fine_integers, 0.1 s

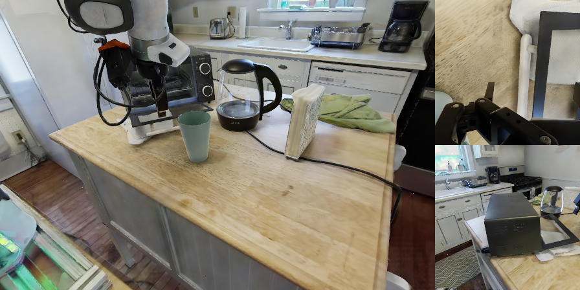R 436 -80 135, 20 29 -94, 53 77 35, 88. Camera 18 -556 391, 70 46 -55, 53 -85 -4
43593,-7970,13471,8874,28520,5181,8759

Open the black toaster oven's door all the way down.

43707,-7799,13704,8836,28570,5272,8775
